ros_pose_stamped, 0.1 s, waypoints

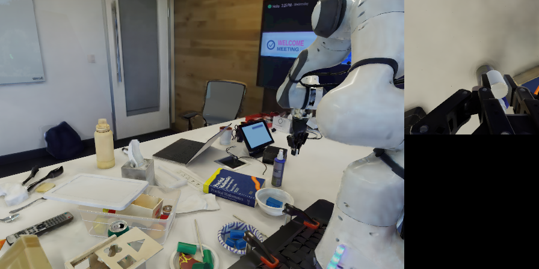R 499 407 197, -1 -2 -100, -100 10 1, 23. Camera -559 -98 652, 64 69 -33, 74 -67 3
pose: {position: {x: 0.4985, y: 0.4066, z: 0.1965}, orientation: {x: 0.671, y: -0.741, z: 0.001, w: 0.010}}
gripper: {position: 0.0225}

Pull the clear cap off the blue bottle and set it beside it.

pose: {position: {x: 0.4963, y: 0.3804, z: 0.1607}, orientation: {x: 0.669, y: -0.743, z: 0.000, w: 0.001}}
gripper: {position: 0.0000}
